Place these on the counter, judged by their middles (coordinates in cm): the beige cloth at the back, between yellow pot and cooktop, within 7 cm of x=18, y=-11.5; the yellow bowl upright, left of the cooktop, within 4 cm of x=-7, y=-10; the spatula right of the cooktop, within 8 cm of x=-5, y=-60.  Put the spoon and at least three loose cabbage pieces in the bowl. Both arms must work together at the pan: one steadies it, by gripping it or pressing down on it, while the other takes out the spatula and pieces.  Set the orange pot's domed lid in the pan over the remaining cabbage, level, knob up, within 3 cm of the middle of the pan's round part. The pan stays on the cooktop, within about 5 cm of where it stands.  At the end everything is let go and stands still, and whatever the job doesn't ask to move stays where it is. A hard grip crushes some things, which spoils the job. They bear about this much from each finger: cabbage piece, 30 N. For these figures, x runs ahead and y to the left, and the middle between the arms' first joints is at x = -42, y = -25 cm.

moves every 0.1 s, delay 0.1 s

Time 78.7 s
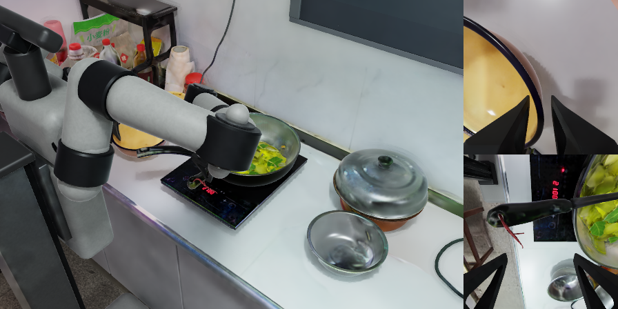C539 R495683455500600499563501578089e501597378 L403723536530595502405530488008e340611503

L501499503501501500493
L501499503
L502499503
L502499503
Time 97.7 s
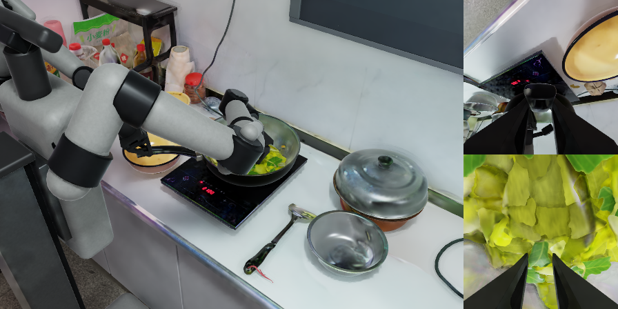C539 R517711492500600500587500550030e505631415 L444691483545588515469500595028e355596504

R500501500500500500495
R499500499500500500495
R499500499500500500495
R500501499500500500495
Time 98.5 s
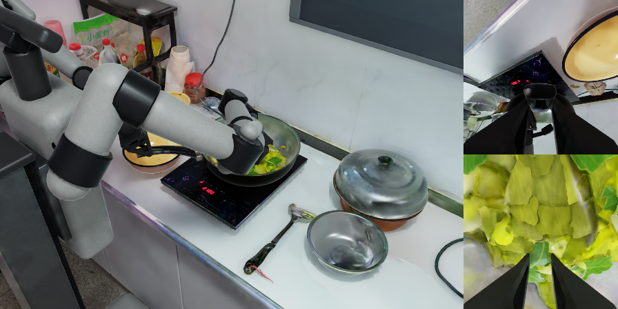C539 R515709491498600498586502551028e505629415 L444691483545588515469500595028e355596504

R478455515503495504500
R467456518503493506500
R455468524503492506500
R445480527503492507500
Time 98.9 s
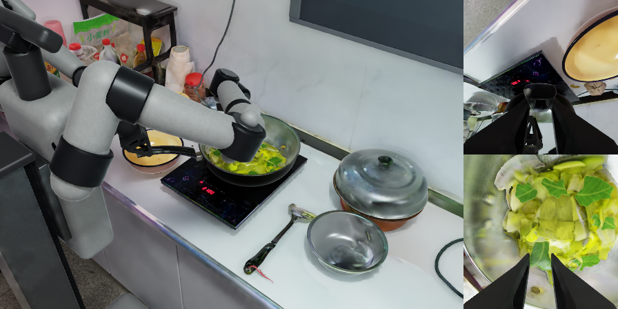C539 R503693498492600502581505558028e505624417 L444691483545588515469500595028e355596504

R437491528503491509500
R436494529503490509500
R437496529503491509500
R436495529503491509500
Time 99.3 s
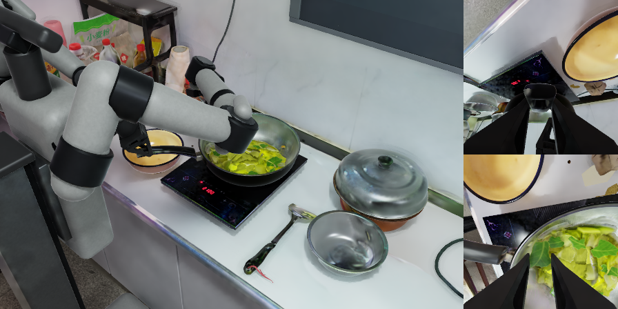C539 R477692509479598504572512569028e500627427 L444691483545588515469500595028e355596504

R438497528503492508500
R439497528503491508500
R444509525502493506500
R451520522502494505500
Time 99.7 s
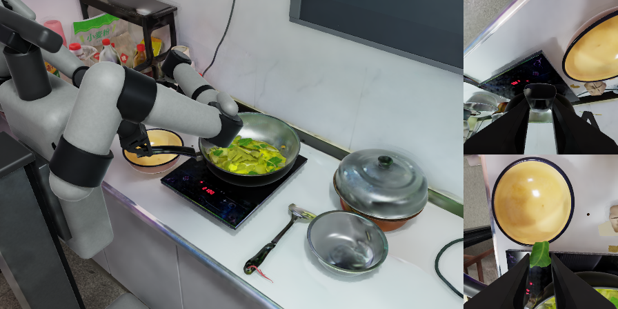C539 R453693519468595503562519576028e492634438 L444691483545588515469500595028e355596504

R463538516502497502500
R472547513
R480548507
R485543506
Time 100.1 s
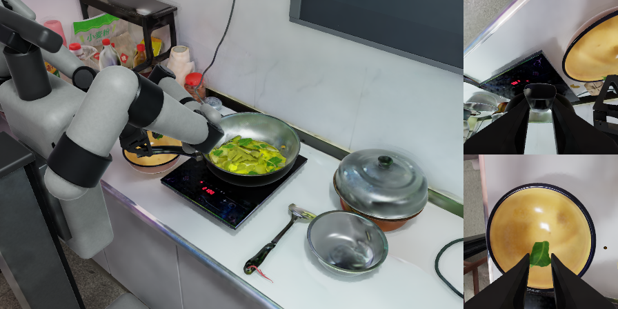C539 R441712522466594503560520578028e483644444 L444691483545588515469500595028e355596504

R490538505
R492534504
R495524504
R498515504
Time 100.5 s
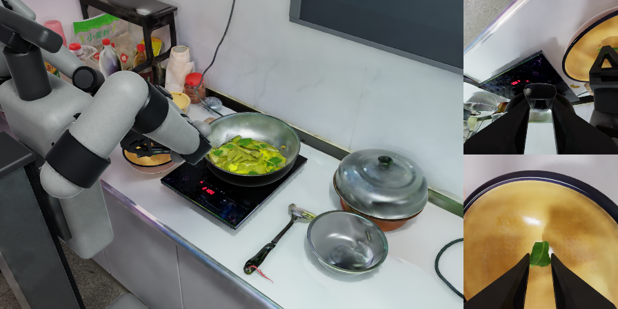C539 R437727523465594502560520577028e477651445 L444691483545588515469500595028e355596504

R499504505502499500514
R501499505502499499513
R503498504501500499507
R503498503
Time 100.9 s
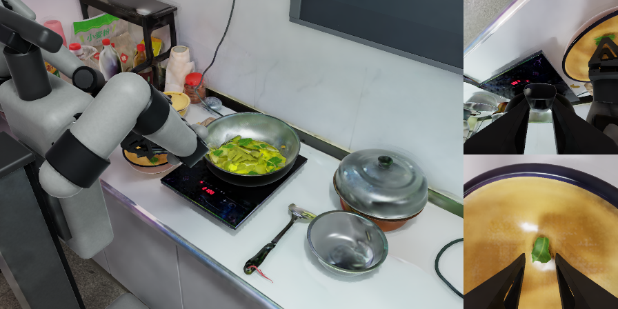C539 R436728523465594503559520578040e476653445 L444691483545588515469500595028e355596504

R503497503
R503497503
R503498503
R503499502
R501498502
R501499501
hold
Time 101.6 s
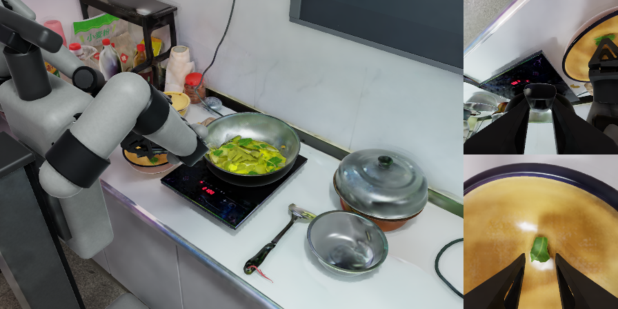C539 R437728523466594503559519578040e477652445 L444691483545588515469500595028e355596504

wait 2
R502492500
R504484500
R508466499500499500500
R512454496
R520446496500495498500
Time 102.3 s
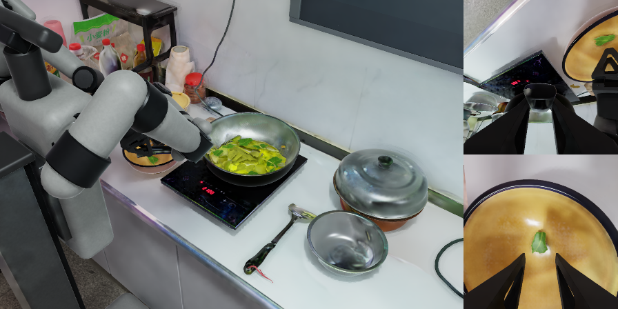C539 R439716524466594504558517579040e481646445 L444691483545588515469500595028e355596504

R525443495500492496500
R536452493500488494500
R542461492500485492500
R555478489500483491500
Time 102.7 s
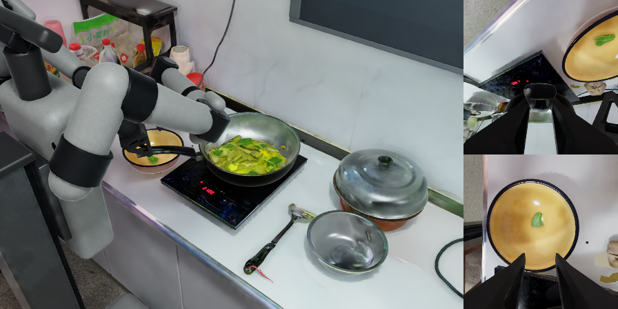C539 R452695523473596501545511588040e490631442 L444691483545588515469500595028e355596504

R563489488501481490500
R568496486500481489500
R569499485500481489500
R564505486500483490500
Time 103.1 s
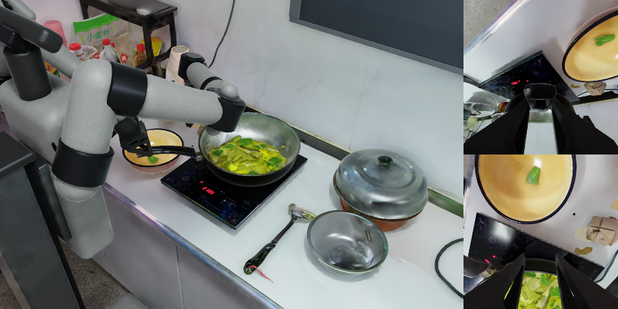C539 R477692520488599499518503598040e497621434 L444691483545588515469500595028e355596504

R557510487500485491500
R543521490499489494500
R532530492500492496500
R519528494500495498500
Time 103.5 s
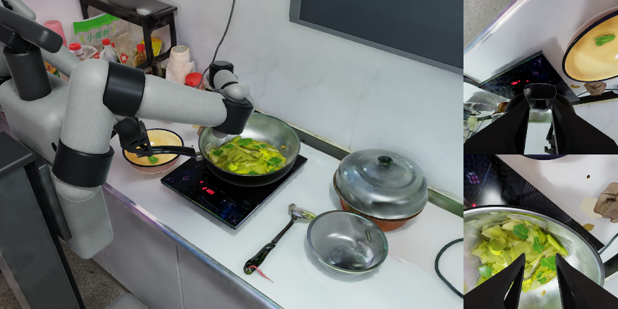C539 R497699517499600499501501600040e500620430 L444691483545588515469500595028e355596504

R510520496499497499500
R504509499
R498503501
R497501501
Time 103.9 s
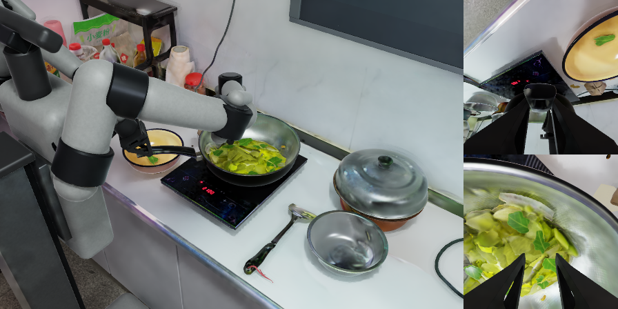C539 R500704515501600498499502600040e499622430 L444691483545588515469500595028e355596504

R498501500
hold
R499501500
R498504500500498501500
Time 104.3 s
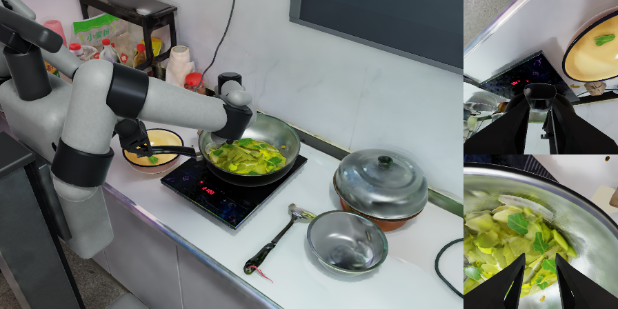C539 R500704516501600498498502600040e499623430 L444691483545588515469500595028e355596504

R498506500500496501500
R498512500500495500505
R499515500500494500505
R497515499500496500500
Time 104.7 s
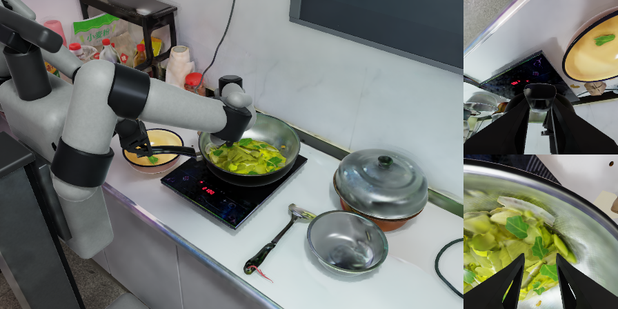C539 R499708516500600498491502600044e499624431 L444691483545588515469500595028e355596504

R498514499
R500509500
R500507499
R500503500500499500495
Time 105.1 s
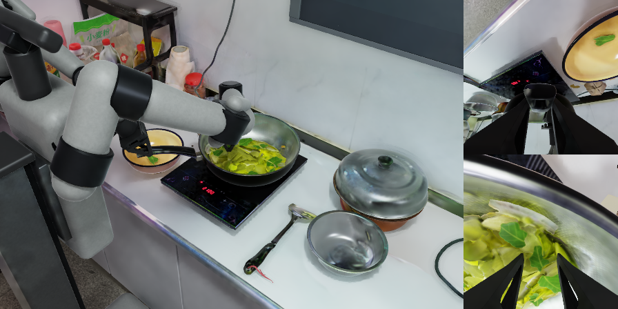C539 R499711516501600499490501599045e498626431 L444691483545588515469500595028e355596504

R500503500500499501495
R500503499500500501495
R499503498499500500495
R499503498499501500495
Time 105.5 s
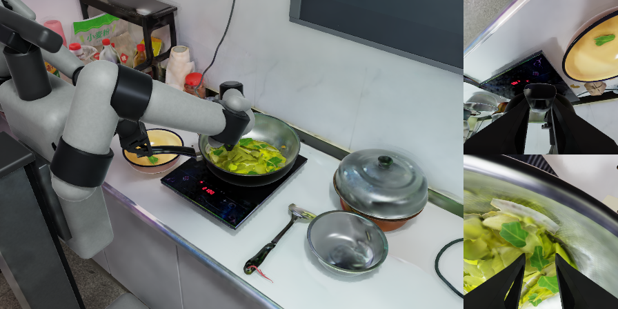C539 R499711516500600499489501599036e498627432 L444691483545588515469500595028e355596504

R499502499500501500495
R499502499500500500495
R500503498499500500495
R499502498499500500495
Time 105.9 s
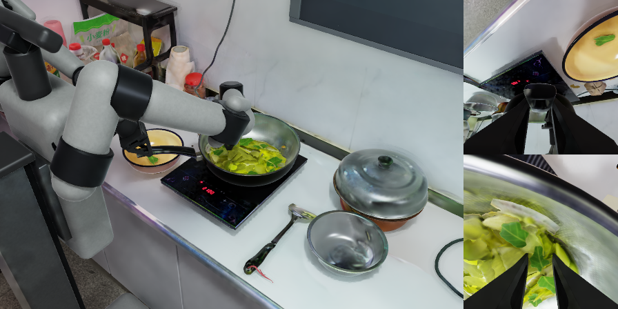C539 R499711516500600499489501599031e498627432 L444691483545588515469500595028e355596504

R499502499499500500495
R498502499500500500495
R499502499500500500495
R499502499500500500495
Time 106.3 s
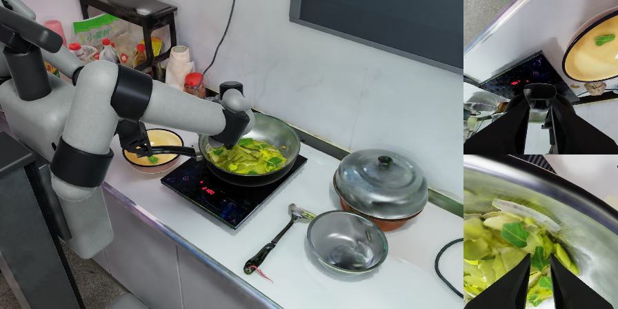C539 R499711516500600499489501599025e498627432 L444691483545588515469500595028e355596504

R499502499500500500495
R499502499500500500495
R500497499500500500508
R500492499
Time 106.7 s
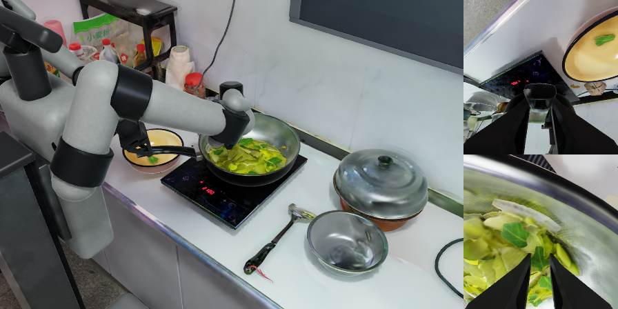C539 R499711516500600499489501599025e498626431 L444691483545588515469500595028e355596504

R494477500
R491464501500501501500
R479456504502499502500
R468456504503499502500
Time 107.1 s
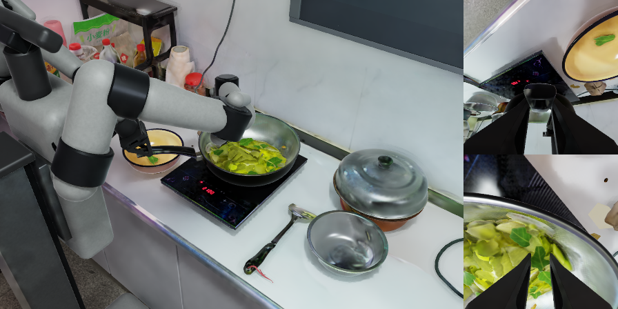C539 R493701517498600501488499599025e499622430 L444691483545588515469500595028e355596504

R455467502503498503500
R447479501503497504500
R441491500504496505500
R439496502505496506500
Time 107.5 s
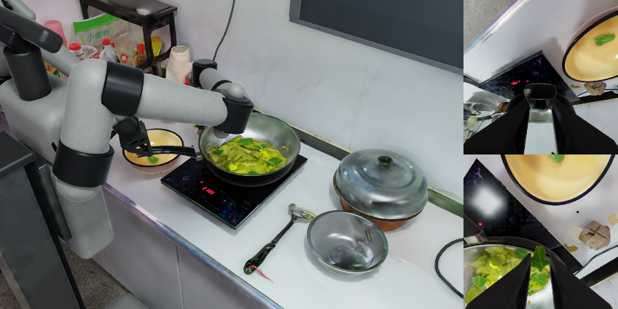C539 R472692517493600505485494599025e499619430 L444691483545588515469500595028e355596504

R442508505504497505500
R449521506503498504500
R462537506502499502500
R473545508
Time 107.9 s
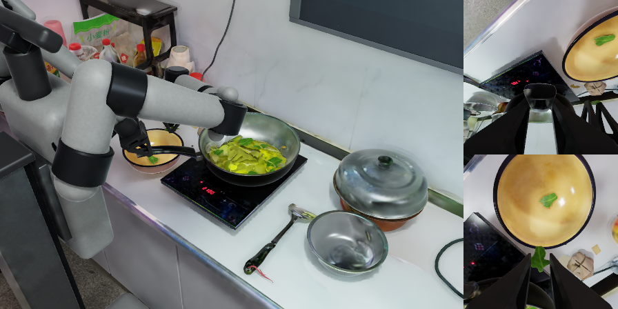C539 R451700518487599509481488597025e496626434 L444691483545588515469500595028e355596504

R482546506
R485542504
R488537504
R491535503
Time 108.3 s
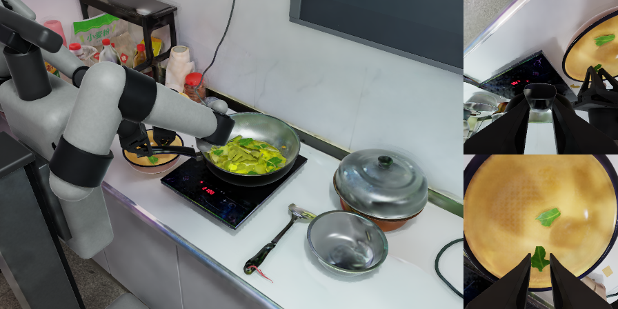C539 R446719520487599509482489598025e490636439 L444691483545588515469500595028e355596504

R493524502
R494515501
R497505502501499500514
R499499503501499500513
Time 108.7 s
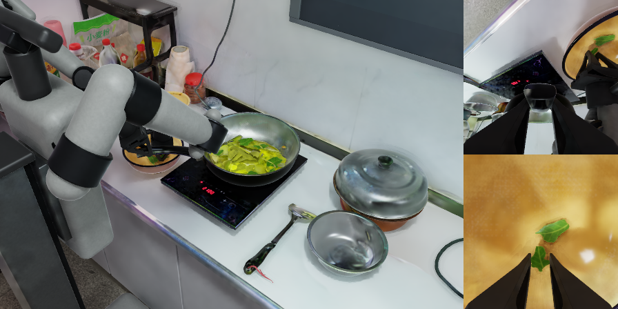C539 R443727520487599509482488598030e487641440 L444691483545588515469500595028e355596504

R501498502500499500507
R502499502
R502498502
R501498501
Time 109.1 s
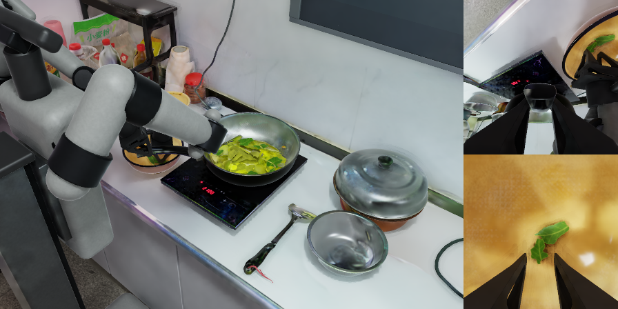C539 R443727520487599509481489598037e487641441 L444691483545588515469500595028e355596504

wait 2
R503491500
R504483500
R509465500
R515453498499502500500
